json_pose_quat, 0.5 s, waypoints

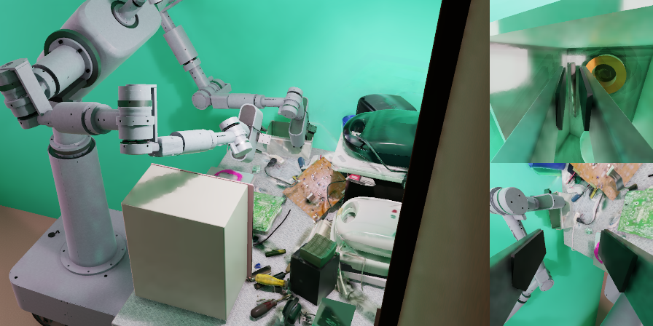R 458 41 265, 0 77 -64, 0 -64 -77, 60. L 502 412 37, 1 45 -89, 11 -89 -44, 13. Camera 944 -1404 1293, -28 76 -59, 94 35 0
{"right": {"position": [0.458, 0.041, 0.265], "rotation": [0.422, -0.906, 0.001, -0.001], "gripper": 0.060}, "left": {"position": [0.502, 0.412, 0.037], "rotation": [0.230, -0.972, -0.051, -0.015], "gripper": 0.013}}

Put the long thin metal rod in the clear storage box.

{"right": {"position": [0.460, 0.041, 0.266], "rotation": [0.423, -0.906, 0.002, 0.000]}, "left": {"position": [0.502, 0.413, 0.037], "rotation": [0.229, -0.972, -0.051, -0.015]}}
